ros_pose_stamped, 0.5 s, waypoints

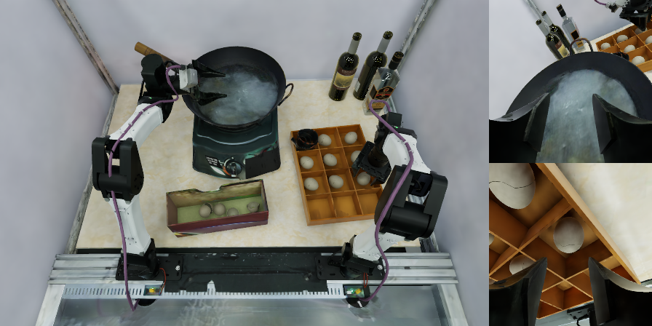R 277 -389 61, 15 -11 -98, -57 -82 1, 53. L 485 71 286, 6 -100 2, -88 -6 -47, 58. Camera -154 -25 959, 48 3 -88, 0 -100 -4
right_pose: {position: {x: 0.2770, y: -0.3889, z: 0.0611}, orientation: {x: 0.949, y: -0.299, z: 0.090, w: 0.032}}
right_gripper: {position: 0.0527}
left_pose: {position: {x: 0.4850, y: 0.0708, z: 0.2860}, orientation: {x: 0.378, y: -0.589, z: 0.623, w: 0.348}}
left_gripper: {position: 0.0576}

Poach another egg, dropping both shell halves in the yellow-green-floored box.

right_pose: {position: {x: 0.2804, y: -0.3916, z: 0.0279}, orientation: {x: 0.944, y: -0.315, z: 0.093, w: 0.032}}
right_gripper: {position: 0.0526}
left_pose: {position: {x: 0.4849, y: 0.0708, z: 0.2858}, orientation: {x: 0.378, y: -0.590, z: 0.623, w: 0.348}}
left_gripper: {position: 0.0578}
